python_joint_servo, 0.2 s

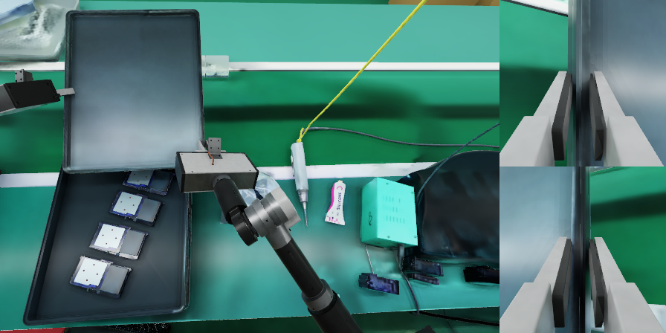R joints 140 -97 -122 -68 7 57 39, 713 12 191, 80 31 -52, 14 -93 -33, 9. L joints -133 -85 104 -74 -26 64 -17, 838 340 237, 70 -34 -62, -10 -92 39, 9. Camera 403 -68 741, 41 -5 -91, -4 -100 4
right.servo_j([2.449, -1.691, -2.136, -1.193, 0.124, 0.994, 0.685])
right.gripper.move(0.009)
left.servo_j([-2.314, -1.476, 1.818, -1.286, -0.453, 1.114, -0.297])
left.gripper.move(0.009)

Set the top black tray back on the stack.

right.servo_j([2.448, -1.676, -2.173, -1.235, 0.133, 1.034, 0.725])
right.gripper.move(0.000)
left.servo_j([-2.283, -1.469, 1.817, -1.341, -0.442, 1.145, -0.308])
left.gripper.move(0.000)
